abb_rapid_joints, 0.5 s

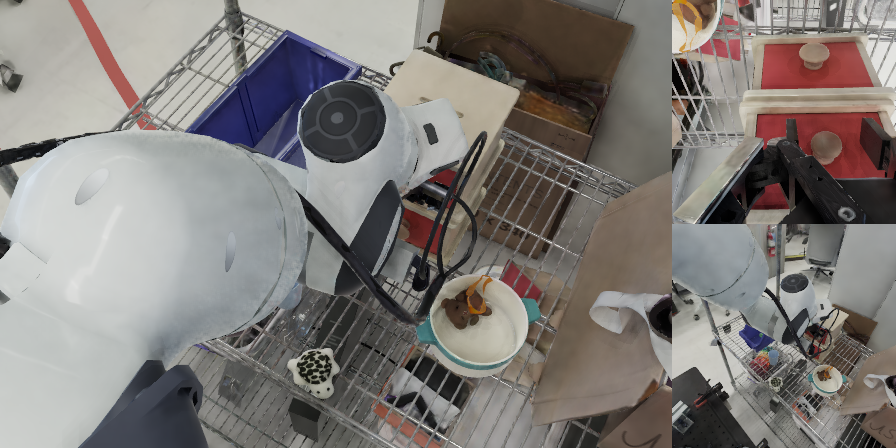R joints -4 39 6 -106 -11 174 5, 758 43 165, 49 6 -87, -9 100 1, 52. Camera 281 -184 907, 44 30 -85, 57 -82 0
MoveAbsJ [-3.9,39.1,6.2,-106.3,-10.8,174.2,4.9], vmax, fine, tool0;
g_MoveTo 52.4;

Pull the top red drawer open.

MoveAbsJ [-2.8,40.3,5.1,-104.7,-10.8,174.6,5.3], vmax, fine, tool0;
g_MoveTo 52.3;
